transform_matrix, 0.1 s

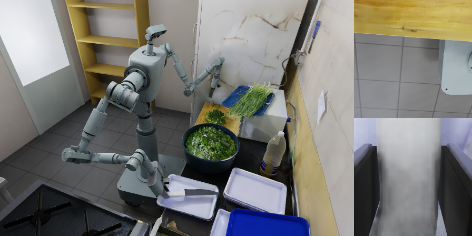R 305 -583 65, 37 6 -93, 26 -96 4, 30. L 428 411 175, -18 -1 -98, -1 -100 1, 88. Base. Head -17 49. Camera 529 -1262 1045, -19 80 -56, 97 24 0
right matrix: 0.893 0.259 0.367 0.305 0.257 -0.965 0.057 -0.583 0.369 0.044 -0.928 0.065; gripper: 0.030
left matrix: 0.984 -0.011 -0.175 0.428 -0.014 -1.000 -0.011 0.411 -0.175 0.013 -0.984 0.175; gripper: 0.088
base: 0.000 0.000 0.000
head: -0.299 0.849

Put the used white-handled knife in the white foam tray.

right matrix: 0.895 0.260 0.363 0.303 0.255 -0.965 0.063 -0.580 0.367 0.037 -0.930 0.054; gripper: 0.048
left matrix: 0.984 -0.013 -0.176 0.428 -0.015 -1.000 -0.011 0.412 -0.176 0.013 -0.984 0.175
base: 0.000 0.000 0.001
